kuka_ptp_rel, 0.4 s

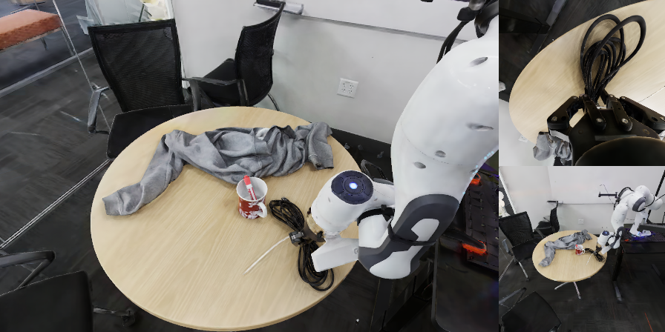R joints 42 61 -15 -126 17 188 65, 460 131 26, 17 -18 -97, 74 67 0, 34. Camera 412 578 756, 32 -63 -71, -90 -44 -1

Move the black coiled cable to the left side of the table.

PTP_REL {A1 2.98, A2 -8.89, A3 -2.21, A4 -8.42, A5 0.62, A6 -0.86, A7 -0.79}
GRIP(0.4)
